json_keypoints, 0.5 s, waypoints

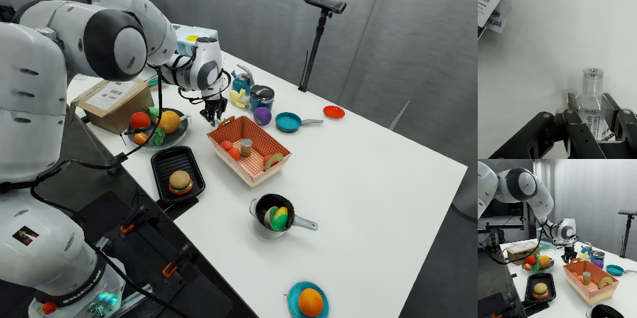R 659 181 30, 2 0 -100, 100 -8 2, 32. Camera 99 -391 698, 51 41 -75, 62 -78 0
{"arm": {"points": [657.0, 181.0, 149.9, 633.0, 182.9, 29.5, 684.8, 179.0, 30.4]}}

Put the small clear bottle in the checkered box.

{"arm": {"points": [652.3, 179.0, 205.3, 642.8, 179.4, 85.2, 663.1, 177.9, 85.4]}}
